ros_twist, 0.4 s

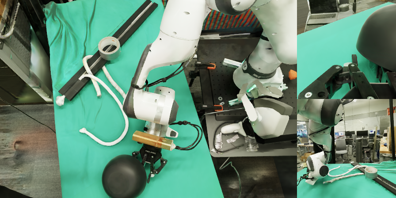R 464 448 8, 19 90 -40, 96 -26 -12, 23. Camera 449 525 890, 1 -42 -91, -100 -3 0

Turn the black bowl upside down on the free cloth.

twist: {linear: {x: -0.013, y: -0.081, z: 0.010}, angular: {x: -0.09, y: -0.02, z: 0.03}}
gripper: {position: 0.024}
